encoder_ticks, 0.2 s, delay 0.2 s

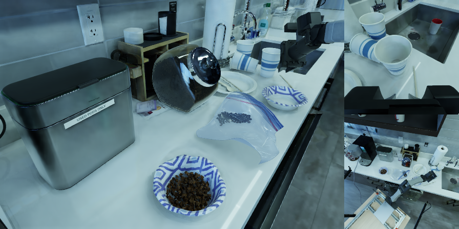R joints -22 127 108 -18 5 5, 550 -235 65, 70 -38 -60, -49 -87 -1, 28. Camera 13 565 395, 74 -39 -54, -46 -89 0
1796,3495,3281,1838,2105,2105,28

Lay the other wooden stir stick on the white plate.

1746,3420,3184,1877,2097,2090,28
